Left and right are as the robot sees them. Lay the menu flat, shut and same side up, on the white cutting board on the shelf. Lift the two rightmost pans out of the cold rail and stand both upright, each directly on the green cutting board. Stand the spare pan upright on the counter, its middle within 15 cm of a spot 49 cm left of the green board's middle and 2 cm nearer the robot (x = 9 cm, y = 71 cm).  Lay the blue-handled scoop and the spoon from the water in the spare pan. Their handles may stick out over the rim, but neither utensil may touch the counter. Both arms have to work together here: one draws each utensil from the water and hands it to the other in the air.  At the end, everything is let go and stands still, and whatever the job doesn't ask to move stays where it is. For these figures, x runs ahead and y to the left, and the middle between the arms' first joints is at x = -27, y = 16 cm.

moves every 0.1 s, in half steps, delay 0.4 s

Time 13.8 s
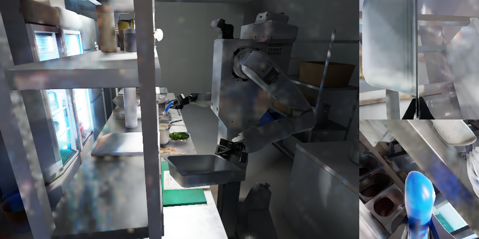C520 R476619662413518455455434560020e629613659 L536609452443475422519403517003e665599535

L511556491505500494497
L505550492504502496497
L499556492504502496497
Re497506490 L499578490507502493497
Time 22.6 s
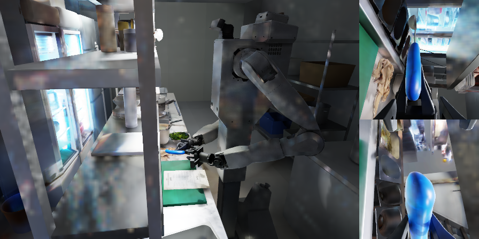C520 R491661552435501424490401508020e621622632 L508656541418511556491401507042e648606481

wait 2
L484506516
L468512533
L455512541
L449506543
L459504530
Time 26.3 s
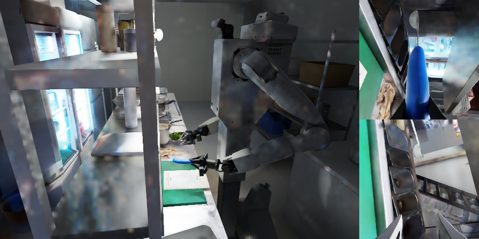C520 R498659584425512435471406516035e637612643 L512658521407507536493400503019e657602487

R500506552494516479500 L537508434500480500490
R500506556494516479500 L536508432500480500490
R498504552492516479500 L536510433500480500490
R499504548490518481500 L536510433500480500490
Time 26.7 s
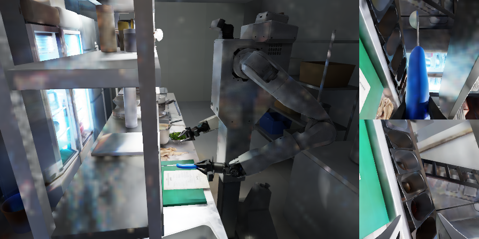C520 R496658594420520443460412525035e641610641 L518657508403505523495400502019e663597489

R498504550492518481500 L534510433500480500490
R500506550492518481500 L534512431500480500490e516496538
R498504550490518483500 L534514431500480500490e513498546
R498504550490518483500 L536514433502478498490
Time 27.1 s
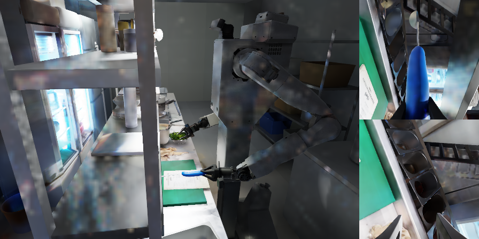C520 R495658606417528452452419535035e643609641 L526659494401506510494400501019e668593492

R499504548490518481500 L533516437502480498490
R497504548490518483500 L533514435500480498490
R497504548490518483500 L534516431500480498490e503508547
R497504548490518483500 L534516431500480498490e500512556
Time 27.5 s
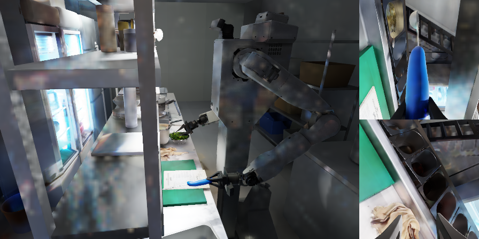C520 R493658617415535461449428547035e644608638 L532662480400506496494400501019e671592498

R497502548490518485500e496504502 L535518435502478498490
R493500546487520487500e494506503 L531518441502480498490
R495504546490518485500 L527514437500482498490
R495502548490518485500 L528512427500480498490e482524550
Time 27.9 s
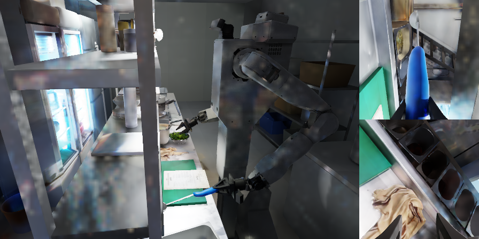C520 R493658628415544470447438558035e644608636 L539665466402508482492400500019e672592503

R495500548490520485500 L530514429500478498490e477530562
R495502544487520487500 L531518435504476498490e473532563
R492502551486524484500e482512502 L517518472504488498490
R491502565484528482500e477516510 L503504492
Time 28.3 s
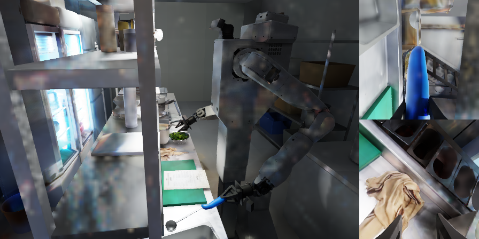C520 R491658639416551479451448570035e642610635 L546669454405511470489401498019e671594511

R493500542491516489500 L496492496e490512521
R491498543491518491500 L494492495e487514527
R493502549483524486500 L496494496
R496502540489518489500e481510510 L498500504
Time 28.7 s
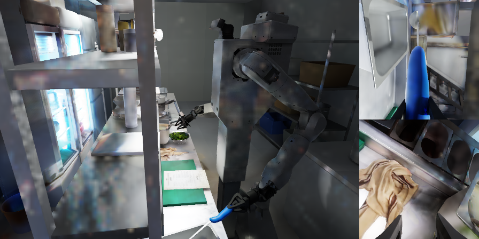C520 R490658650419558488459461583035e639612633 L551673444410514459487401495019e668598520

R490500539489518491500e478510518
R495506548483522486500 L502496496e489510525
R497502546491518491500 Le487510527
R490498535491516493500
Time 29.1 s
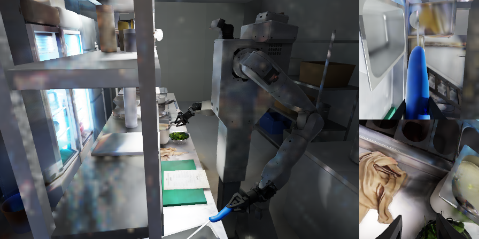C520 R488656661423563496471470591035e634615634 L550672444410513459488401495019e666600522

R493506527485518490500e473514505 L495504506
R494504540489520491500e473514505
R497504524494510495500 L500498496
R496502518494508495500 Le492506517
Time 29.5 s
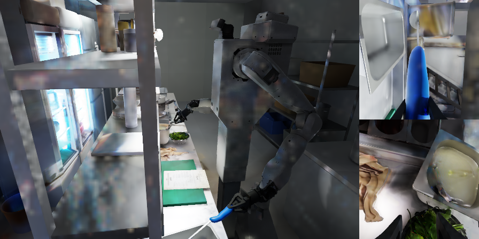C520 R486655671427568502482478596035e629618636 L551671443410512458488401496019e665601524

R498506518492510495500 Le492506517
R500506522494510495500
R496504514494508495500
R499506508494506495500
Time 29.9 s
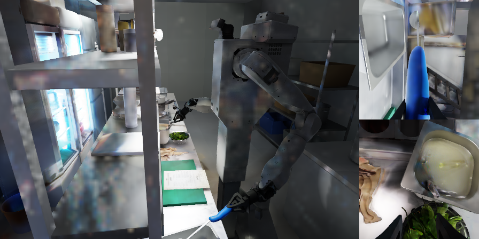C520 R485655676430572505492485598035e625620636 L550671443410512459488401496019e665601525

R499506512494506497500
R501506512494506497500
R501506512494506495500
R502506504496504498500
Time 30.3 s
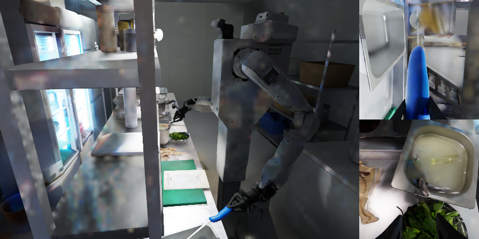C520 R484655680433574508498488599035e621622636 L550671443410512459488401496019e664602527

R500504500
R502506496
R504506496
R502506496
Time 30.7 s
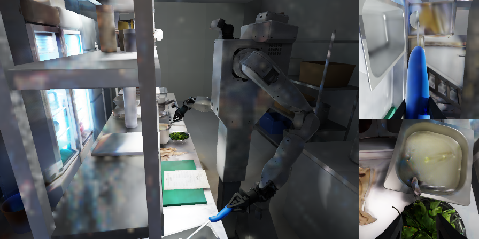C520 R484655683435575509502490599035e619623636 L550671443410512459488401496019e664602527

R504508498
R502506498
R502504498
hold
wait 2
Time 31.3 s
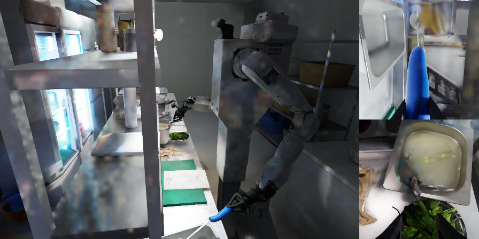C520 R484656683435575509503490600035e619623635 L550671443410512459488401496019e664602527

hold
R494510503494490497493 L504520502504508496490
R489518507490478495493 L508540505507516495490
R482526520493472491500 L512554503507522491490
R477526524495470491500 L512554499507524491490
R470540513496480496500 L502540498507516491490e486514484
R461548504500490498500 L494530495505508489490e479518508
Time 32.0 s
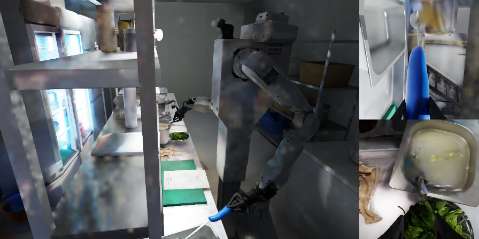C520 R484658681435576502498496600030e618623638 L550673444408514462488401494019e664602525

R463546492 L492512501
R467534488 L495506510
R474524499 L502502504502500500538
R478522502e473512487 L504500500500500500538e492506517
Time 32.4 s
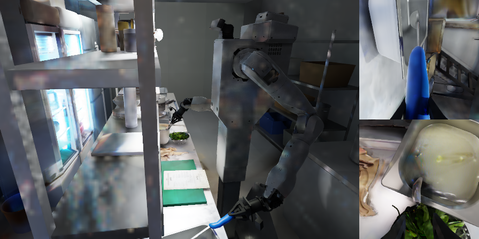C520 R480665685440579489482499598028e614621653 L553683443406523476478403492019e664602518

R486512498e481510486 L506502501500500500531e492506519
R492504497 L508508505502498498510
R496504498500500500472 L515504512
R498504500500500500472 L529498511
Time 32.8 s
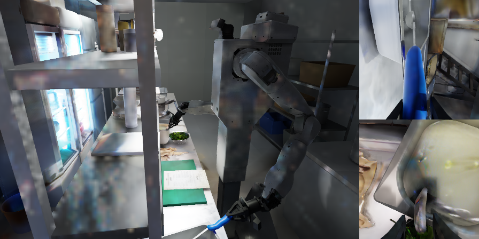C520 R474672684440579488480501598028e609623653 L551683444406523476478403491035e662604520

R505484509500500502486 L532496524
R514466516499500506489 L534500536e514484542
R520448522499500512489 L526498555e510484555
R522440523498500514489 L516498572
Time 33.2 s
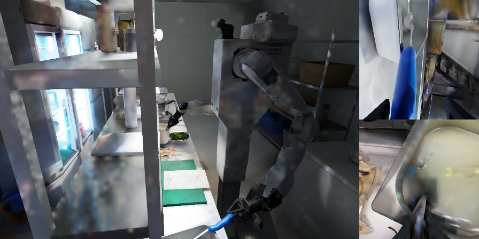C520 R472672683439578487480501598013e607624651 L552682444406523476479403491055e661604523

R522438517496498514490 L509500549
R523434515496496518490 L508504519
R518444516498498514490 L508506499
R520448516498498514490 L505504494
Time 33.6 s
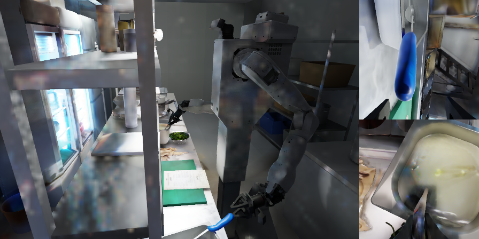C520 R474666687435575486480501598012e609623652 L557681452406523476479403490055e664601529

R519446512496496514490 L504504496
R517446512496496514490 L504504498
R511470509501498508490 L502504498
R507476507499500506490
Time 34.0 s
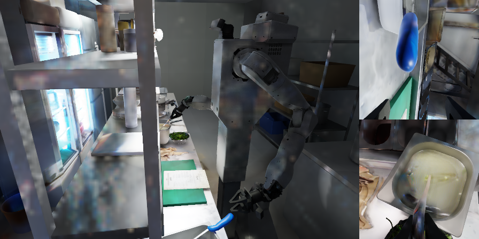C520 R478654690428567484479501598012e615622652 L558681457406523476479403489055e665600534

R508474505499500506490
R509472507499498508490
R507476507499498506490
R508482505
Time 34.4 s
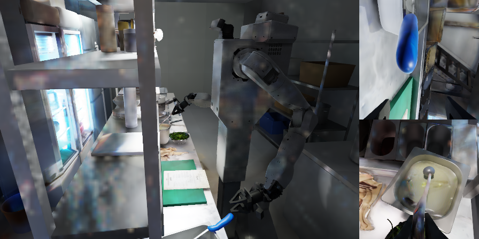C520 R481645693423561481477501597012e618620652 L558681457406523476479403489055e665600533

R504484502500500504490
R504482502499500506490
R506484503
R506484503500498504490 Le505496490
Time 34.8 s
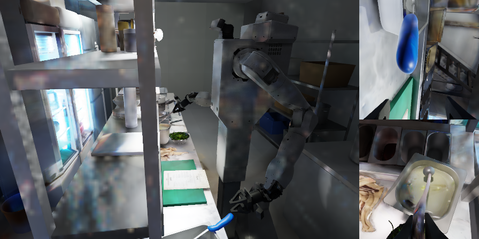C520 R482641694421558480476501597012e619620651 L558681457406523476479403489055e665600533

R504490504 Le505496490
R502494502
hold
hold
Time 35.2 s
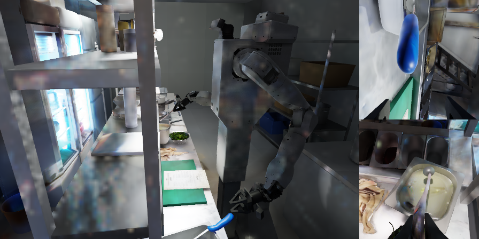C520 R483638694420556479476501597012e620620651 L558681457406523476478403490055e665600533

hold
R501504472500498504490 L481494524498502500480
R500508444497494508490 L461490548496506500480
R502512446497496506490 L461488544496506502490
R504516444497496506490 L463490542498504502500
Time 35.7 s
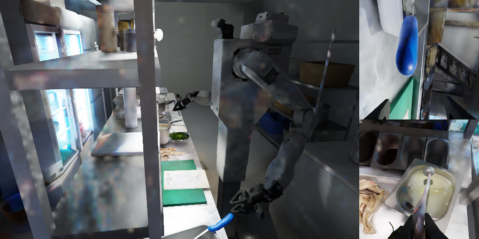C520 R483637695419555479475501597012e620620650 L558681456406524476478403490055e665599532

R502512442499494508490 L457490544496506500500
R504516430497494508490 L448486555496508500500e500500502
R504514446497496506490 L459486542498506502500e503500494
R503514450497496506490e522492482 L464488536496506502500
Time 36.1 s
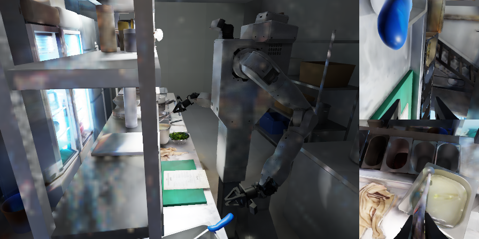C520 R484638686418551476472501596012e622620645 L552680464405524479477403493034e665599534

R502516442499494508490e525488489 L458488536492506499500
R504516430497492508490 L448486551494506499500
R503510450497496506490 L457486542498506502500e502502486
R503510452497498506490 L460486538498504502500e502502480
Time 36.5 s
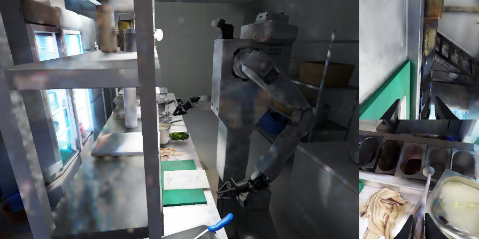C520 R484641674416546472469501595012e625620638 L544678474404523482477403495034e665599536

R503512440497494508490e525488497 L457488542494508499500
R502516426497492510490e528484503 L453486547494508499500
R508516449498494504490 L462486538496506502500
R504512460500496504490 L457486540496504504500e496508479
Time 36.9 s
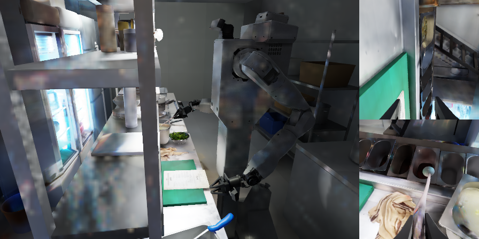C520 R484643663415541468465501594012e630618635 L536676483404523485477403499034e664600536

R502514446497496508490 L455486543496506502500e495510473
R502518426495492510490e516490500 L448486555496510500500
R504514444495494506490e516488516 L460484530496506502500
R505514456500494504490 L458484536496504504500e488514481
